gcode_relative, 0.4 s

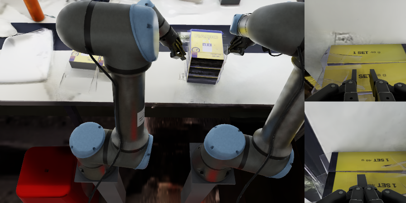R 498 -327 98, 5 57 -82, -100 9 0, 0. L 468 -123 104, -5 -57 -82, 100 -9 0, 21. Camera -330 9 997, 53 0 -85, 1 -100 0

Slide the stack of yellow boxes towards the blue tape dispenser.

T1 G91 G1 X-10.4 Y4.4 Z-19.6
T2 G91 G1 X8.1 Y-1.9 Z-20.9 A-0.1 B-0.3 C0.0 S13.9
